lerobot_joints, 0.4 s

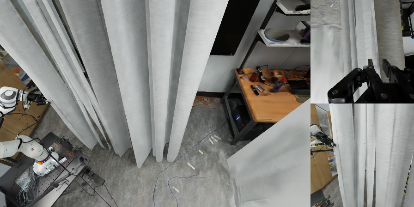R joints 1 -33 46 -138 -37 101 109, 374 158 1242, 48 -72 -51, 83 55 0, 26. Camera 111 -1111 2391, 51 30 -81, 50 -87 0
{"j1.pos": 1.2, "j2.pos": -33.0, "j3.pos": 45.9, "j4.pos": -137.6, "j5.pos": -37.3, "j6.pos": 101.4, "j7.pos": 109.3, "grip.pos": 29}

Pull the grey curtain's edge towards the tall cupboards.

{"j1.pos": 1.2, "j2.pos": -32.0, "j3.pos": 51.1, "j4.pos": -130.2, "j5.pos": -34.4, "j6.pos": 93.0, "j7.pos": 109.0, "grip.pos": 96}
